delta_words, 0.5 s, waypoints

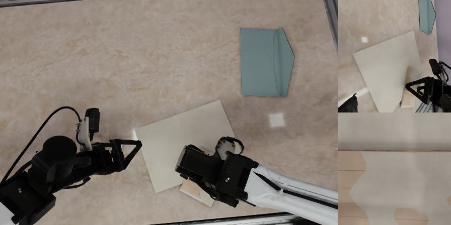R 85 733 13, -10 99 3, 88 10 -46, 94. L -116 644 80, 71 57 42, 64 -77 -4, 92. Camera 752, -2 97 25, 100 2 0

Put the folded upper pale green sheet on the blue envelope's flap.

R left 17 down 9 away 7 tipnear 4 tipright 6 open 1 L down 1 tipaway 0 open 1
